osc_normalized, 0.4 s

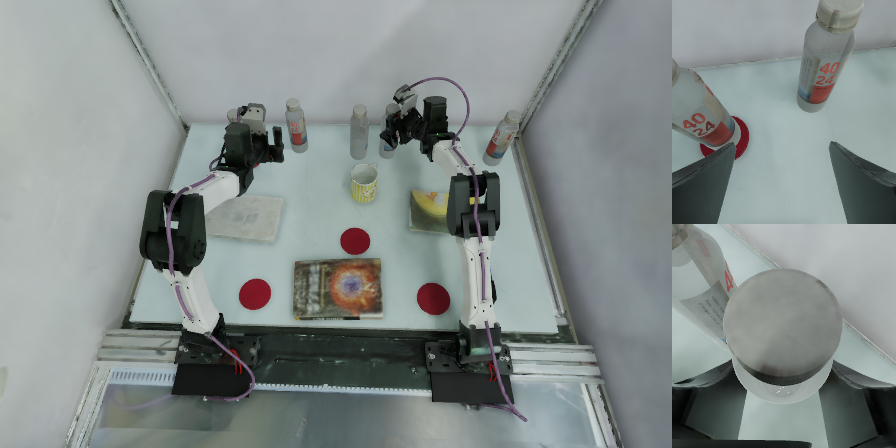R 652 -133 109, 67 66 -34, 70 -71 1, 57. L 553 231 152, 94 -12 -33, -13 -99 1, 87. Camera -175 -24 950, 50 5 -86, 4 -100 -3

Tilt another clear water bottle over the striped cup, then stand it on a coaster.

[-0.058, -0.016, 0.229, -0.088, -0.072, -0.021, 0.30, 0.000, 0.000, 0.000, 0.000, 0.000, 0.000, -1.00]
